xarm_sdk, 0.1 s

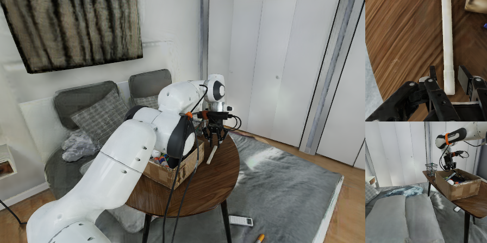R 692 8 35, -31 -17 -93, -17 98 -12, 36. Camera -52 -343 590, 72 53 -45, 57 -82 -5
arm.set_servo_cartesian([691.9, 7.9, 34.6, -172.5, -19.6, -172.4])
arm.set_gripper_position(344)

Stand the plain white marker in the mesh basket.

arm.set_servo_cartesian([691.8, 13.0, 35.4, -173.6, -20.2, -170.2])
arm.set_gripper_position(350)
